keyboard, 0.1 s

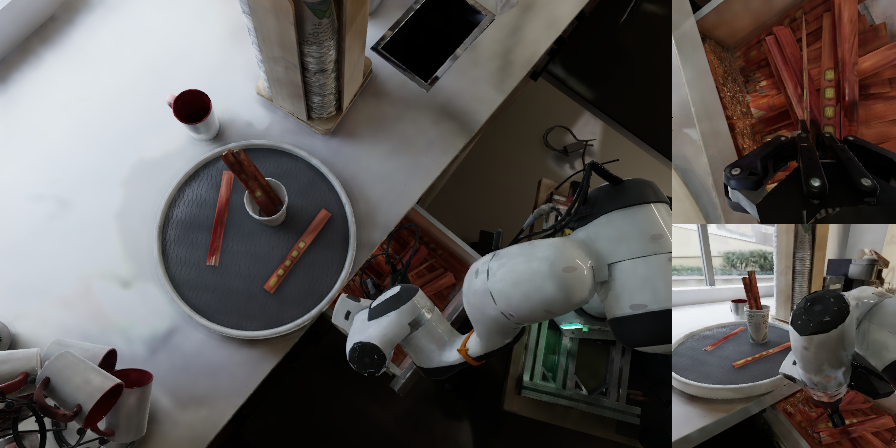R 115 1201 129, 16 88 44, 43 34 -84, 5. Camera 1131, 0 97 24, 100 0 0

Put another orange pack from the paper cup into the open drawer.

> x4
